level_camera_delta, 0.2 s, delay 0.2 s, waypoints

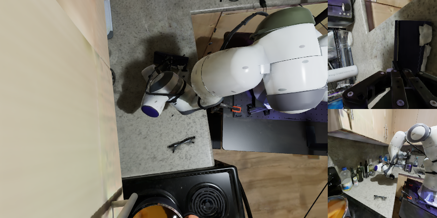R 28 960 382, 24 54 81, -11 84 -53, 2. Camera 1036, 0 99 15, 100 0 0

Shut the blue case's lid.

R499502502498499500498
